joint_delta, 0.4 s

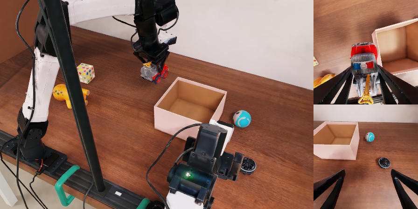R joints 1 0 10 -43 1 -1, 191 -247 115, 85 0 -53, 2 -100 3, 99. L joints -30 116 112 -74 -4 -15, 385 46 179, 20 -5 -98, -24 -97 0, 51. Camera -318 -332 717, 66 35 -66, 46 -89 0

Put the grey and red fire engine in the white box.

L422587677413464356459
